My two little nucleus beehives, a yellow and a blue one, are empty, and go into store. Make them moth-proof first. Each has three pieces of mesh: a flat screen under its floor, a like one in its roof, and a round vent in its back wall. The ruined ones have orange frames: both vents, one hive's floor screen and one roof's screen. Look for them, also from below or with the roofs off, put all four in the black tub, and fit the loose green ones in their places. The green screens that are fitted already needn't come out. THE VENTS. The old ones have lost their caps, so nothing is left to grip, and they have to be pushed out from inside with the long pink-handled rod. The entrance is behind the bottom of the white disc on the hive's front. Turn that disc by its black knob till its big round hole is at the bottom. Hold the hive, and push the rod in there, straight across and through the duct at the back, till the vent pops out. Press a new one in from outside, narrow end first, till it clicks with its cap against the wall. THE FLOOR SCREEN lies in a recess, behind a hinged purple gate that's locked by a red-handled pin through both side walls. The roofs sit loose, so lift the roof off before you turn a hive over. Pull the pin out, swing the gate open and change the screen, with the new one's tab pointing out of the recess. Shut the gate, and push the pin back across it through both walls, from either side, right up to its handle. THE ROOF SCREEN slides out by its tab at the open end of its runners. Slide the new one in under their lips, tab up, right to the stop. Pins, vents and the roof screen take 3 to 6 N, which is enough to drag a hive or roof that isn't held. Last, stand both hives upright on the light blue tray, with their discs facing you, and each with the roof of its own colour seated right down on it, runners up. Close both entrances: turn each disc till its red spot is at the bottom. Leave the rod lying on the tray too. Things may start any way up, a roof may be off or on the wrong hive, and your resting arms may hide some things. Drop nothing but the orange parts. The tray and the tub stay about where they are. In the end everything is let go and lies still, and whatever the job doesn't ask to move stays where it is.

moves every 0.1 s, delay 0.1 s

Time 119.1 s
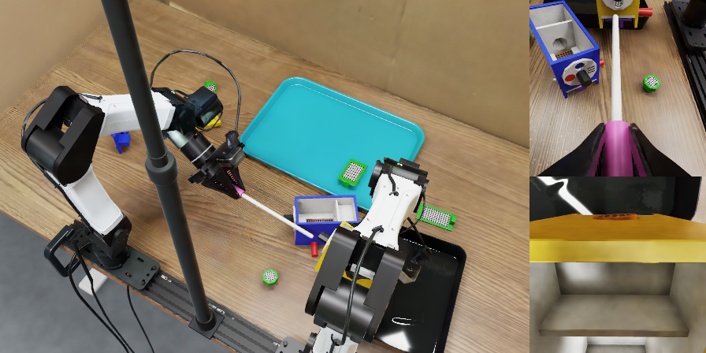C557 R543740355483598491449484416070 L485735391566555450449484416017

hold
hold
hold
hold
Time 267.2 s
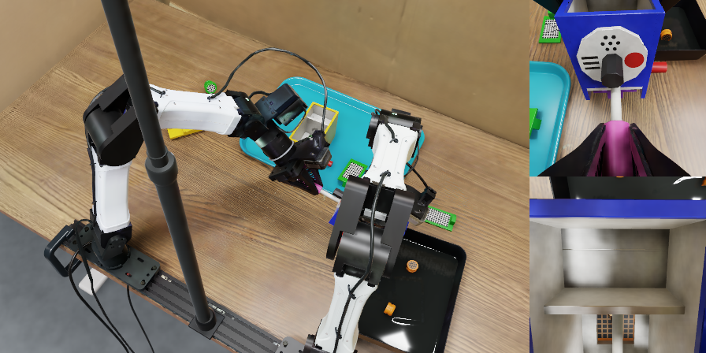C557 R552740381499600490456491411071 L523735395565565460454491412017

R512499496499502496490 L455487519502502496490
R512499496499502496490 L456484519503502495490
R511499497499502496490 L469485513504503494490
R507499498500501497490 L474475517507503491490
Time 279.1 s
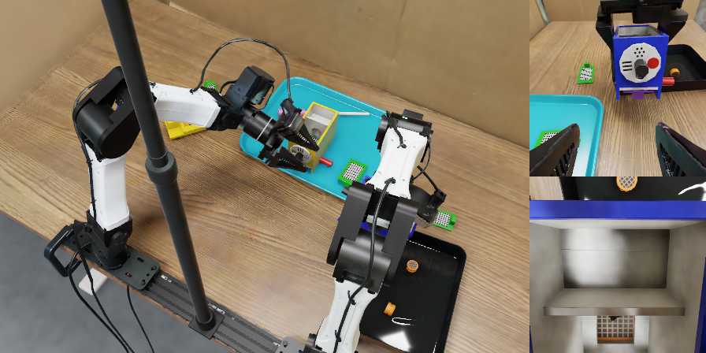C557 R557738380500600496453497412070 L524726404584532456453501412056

L508490475499500499500
L506490478
L506492484500500498500
L506493488
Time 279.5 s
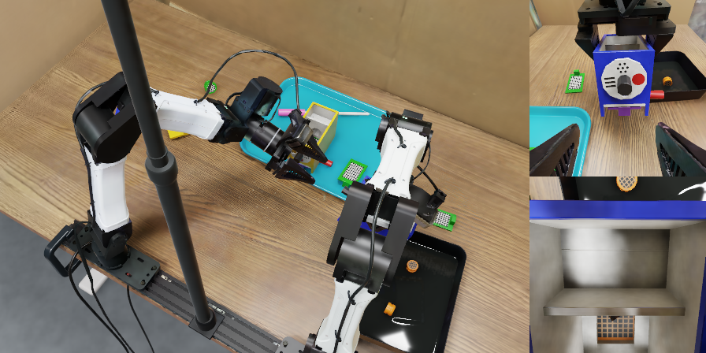C557 R557738380500600496453497412070 L527725398583531454452500412056

L505495491
L505499492500500500500
L505501492
L506502493499500500500
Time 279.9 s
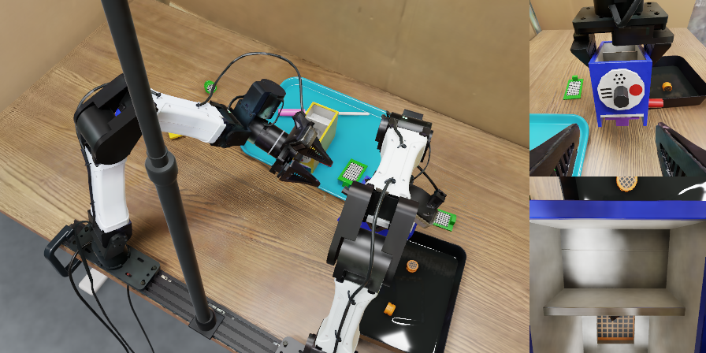C557 R557738380500600496453497412070 L529725396583530454452500412056

L506503496
L505503498
L503501498
L503498498
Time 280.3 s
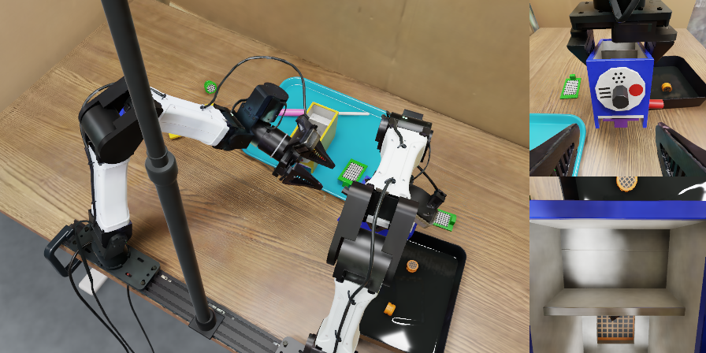C557 R557738380500600496453497412070 L530726396583530454452498412056

L502496498
L502496498
L502496498
L502496498
L502497498
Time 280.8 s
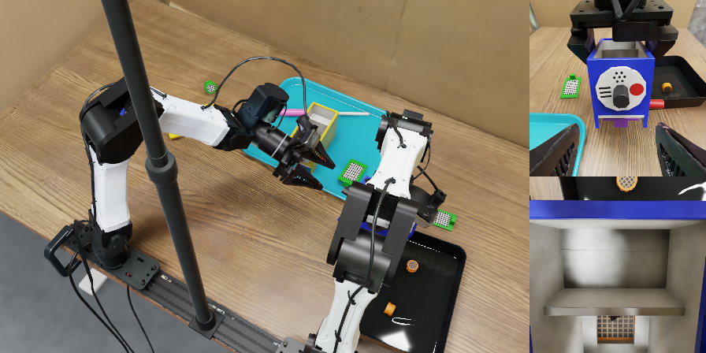C557 R557738380500600496453497412070 L530726396583530454452498412056

L501497498
L501497499
L500498500
L500498500
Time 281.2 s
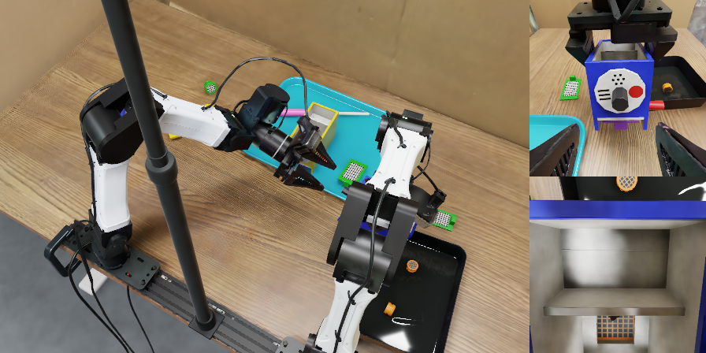C557 R557738380500600496453497412070 L531726395583530454452499412056

L500498500
L500498500
L500498500
L500498500
L500498500
L500498500
L500498500
hold
L500498500
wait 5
L499506496497500501495
L498513492495499502495
L503518487493499503488
L506525485491499505490
L512522488491498504487
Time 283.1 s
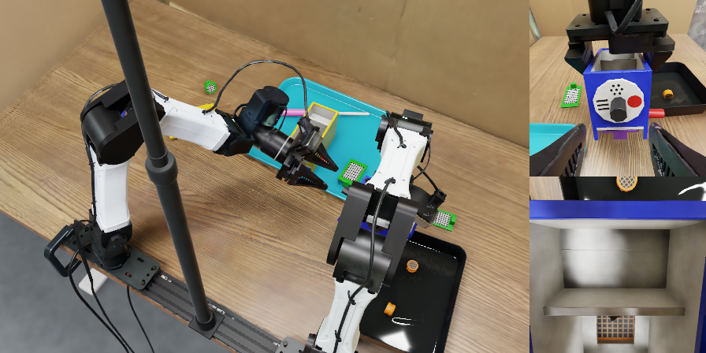C557 R557738380500600496453497412070 L533724393585526454452501412044

L513523492492498506491
L511522495493497506500
L511517498495498504500
L511515499496498504500
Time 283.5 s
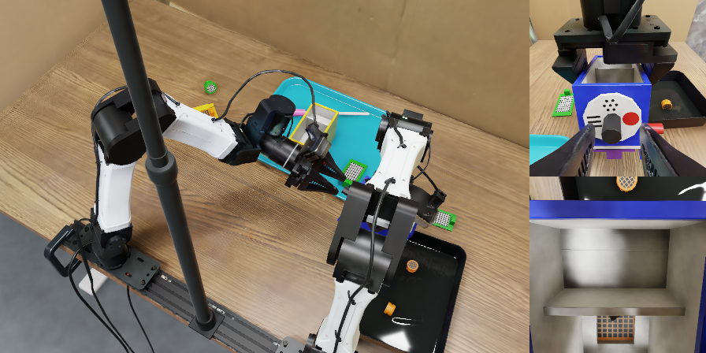C557 R557738380500600496453497412070 L537725390585522453452497412034

L510516499497498504500
L511515499498498503500
L510515500498499503500
L509515500498499504500
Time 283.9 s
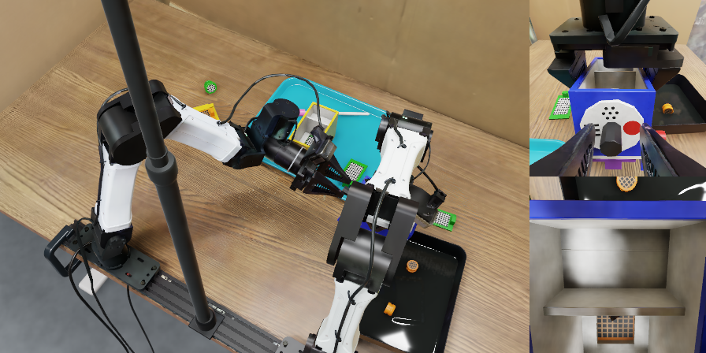C557 R557738380500600496453497412070 L539726389585522453453496412034

L509515500499499503500
L507514500499499503500
L505514501499499503500
L503513502499499503500
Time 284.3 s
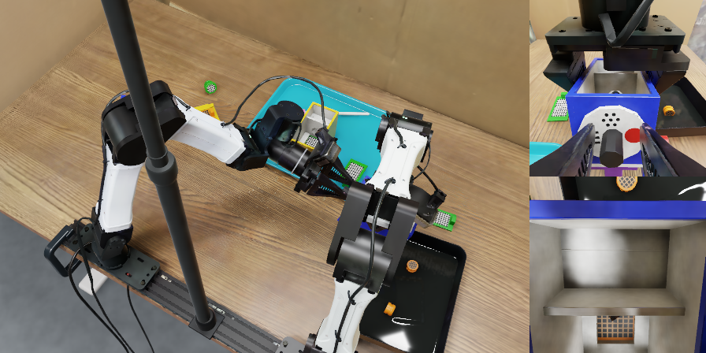C557 R557738380500600496453497412070 L541727388585523453453495412034

L503513503499499503500
L503513502499499503473
L502511502499499503473
L501507501499499502489
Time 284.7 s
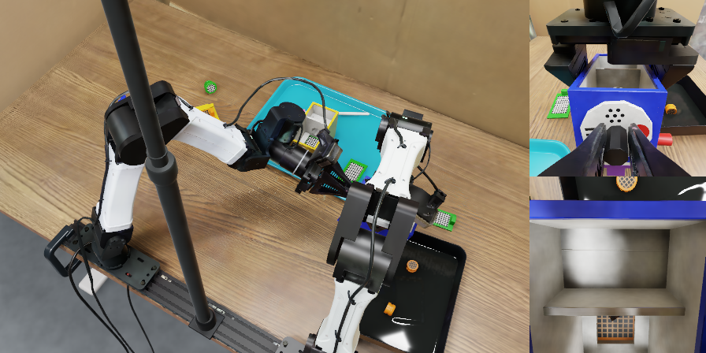C557 R557738380500600496453496412070 L542728388585523454453494412017

L500506500499500502492
L500506500499500502492
L499506500500500501492
L499506500516504492490
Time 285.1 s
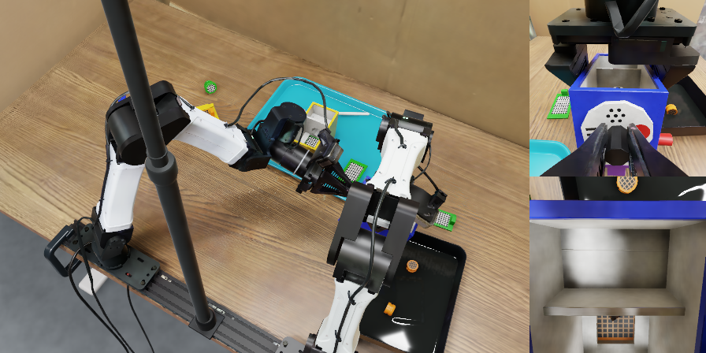C557 R557738380501600496452497412070 L542728388585523453453494412016

L499506500532508484490
L499506500546511476490
L499505500553513472490
L499505500556514471490
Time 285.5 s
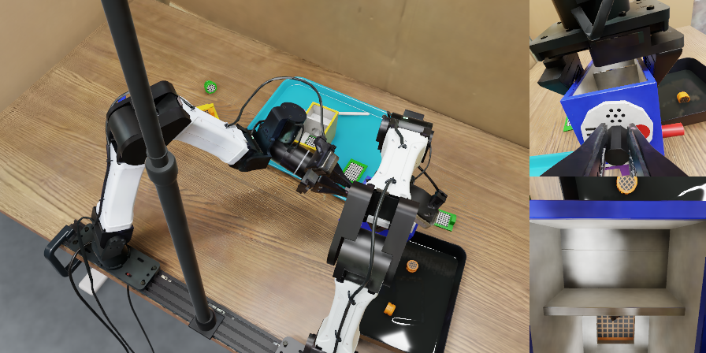C557 R557738380501600496452497412070 L542729388585523453448525418016

L498505501558514469490
L498504502559514469490
L498504502560514468490
L498503502560514468490
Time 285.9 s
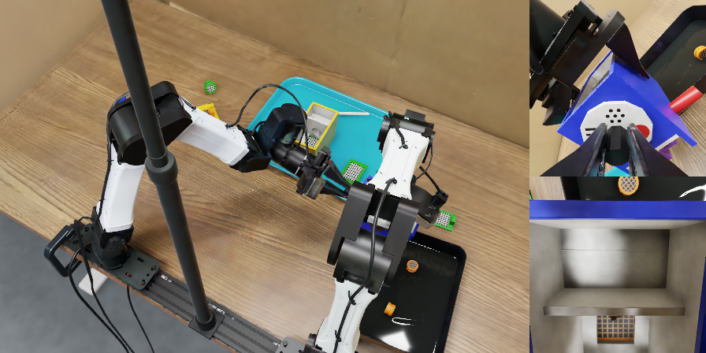C557 R558738380501600497451498413070 L542729388585524452453575454016

L499502503560514468490
L499501503544509476490
L499500503528505485490
L499500503515502492490
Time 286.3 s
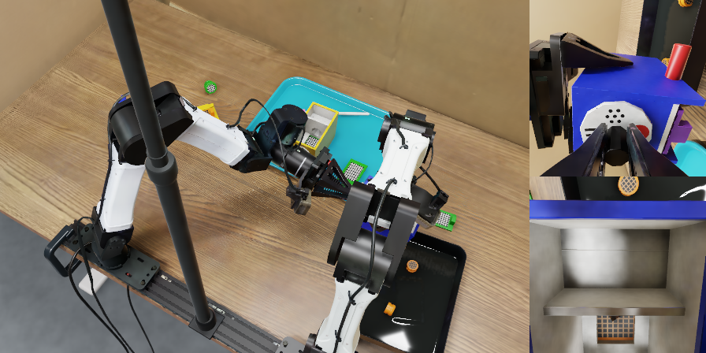C557 R558738380501600497451498413070 L542730388584524452473596502015

L499499503509500495490
L499499503506499497490
L499499503504499498490
L499498503503498498490
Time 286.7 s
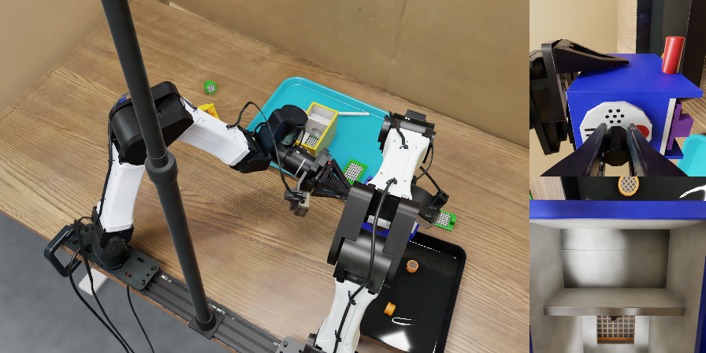C557 R558738380501600497451498413070 L542730388584524452478597510015

L499498503503498499490
L499499503
L499498503
L499498503
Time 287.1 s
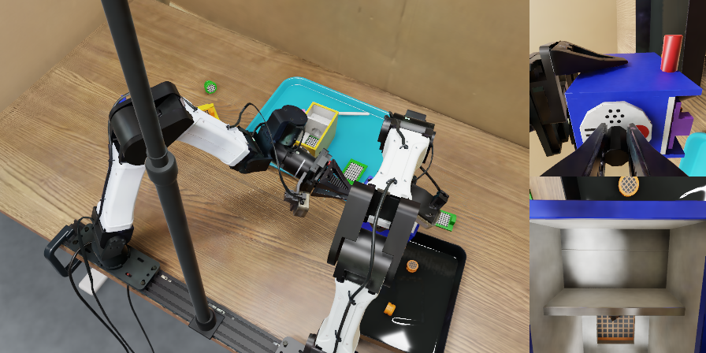C557 R558738380501600497451498413070 L542730388584524452479597512015

L499498503
L500498503
L500498503
L500498502
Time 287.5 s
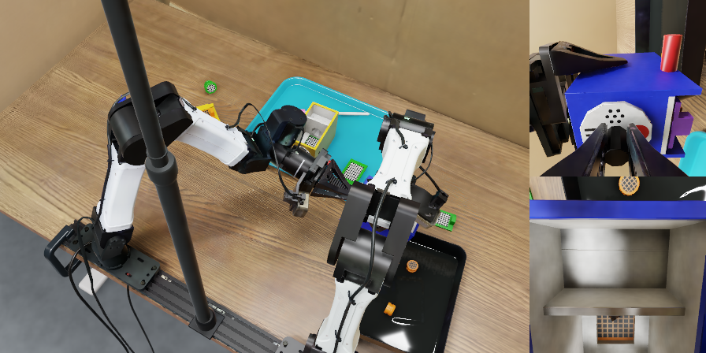C557 R558738381501600497451498413070 L542730388585525453479597513015

L501499502
L501499502
L501499502
L501499501500500499521
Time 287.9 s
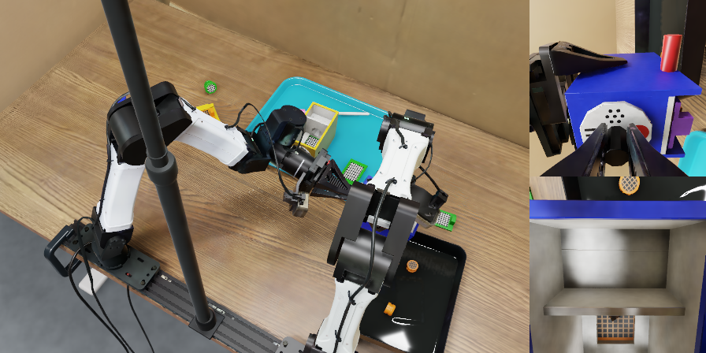C557 R558738381501600497452498412070 L542730388585525453479597513015

L501499501500500499521
L501498499499501499514
R504500503502503500490 L499497494498504499500
R504500503502503500490 L498496494498504499500
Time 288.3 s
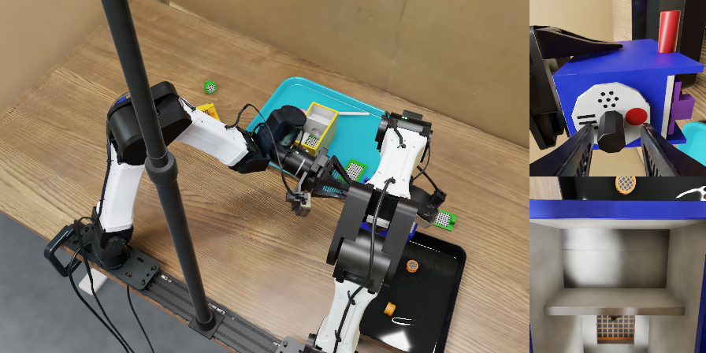C557 R557738380501600495454496411071 L543731390587526458477596514035

R503500502502503500490 L498496494498504499500
R503500502501503500490 L489499497496504501500
R503500502501503500490 L479502500495504502500
R503500502 L474500504495503502500
R503500501 L473496508497502502500
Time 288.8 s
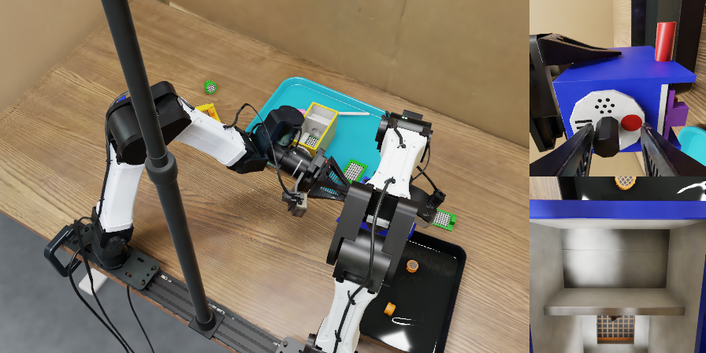C557 R556738380499600496454496411071 L540732389585526455477597512035

R504500500 L473493511497500502500
R504500499 L471493513497499502500
R504500499 L473497517494493505500
R503500499 L476499520491489508500
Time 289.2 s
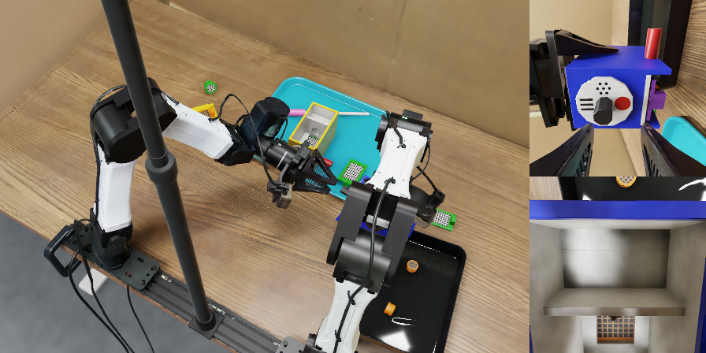C557 R556738380499600496453496412071 L532730394585527456473596507035

R503500499 L479502519487486511500
R503500500 L481505520485484513500
R502500500 L482506521484482514500
L483507522484482515500
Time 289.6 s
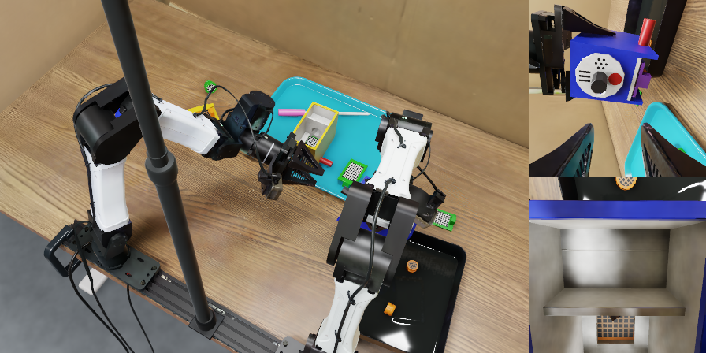C557 R556738380500600496453496412071 L526731399587531463464593492035

L483507522484481514500
L483506522484480513500
L483507522483480513500
L482508522483480513500
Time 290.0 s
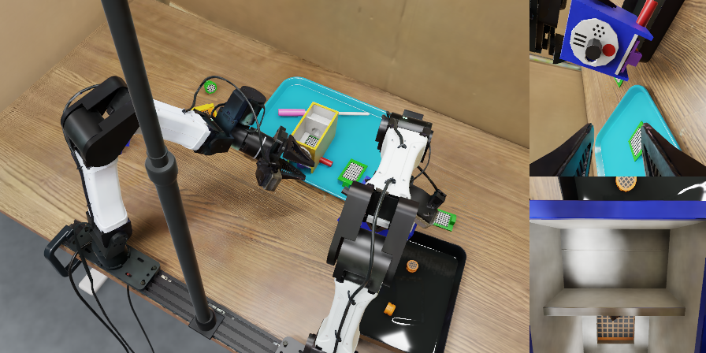C557 R556738380500600496452496412071 L521732405588538473454584471035

L482508522483479512500
L482507522484479512500
L486499526485479510505
L490491530487479507505
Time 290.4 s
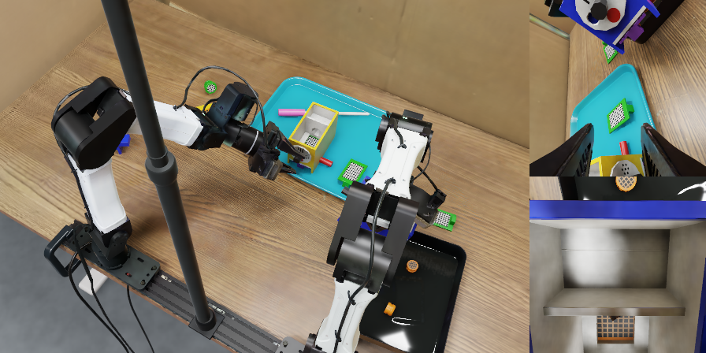C557 R556738380500600496452496412071 L515735411587547484452569446038

L490489531488478506500
L490489530488478506500
L487493528487477507500
L486495528487477507500
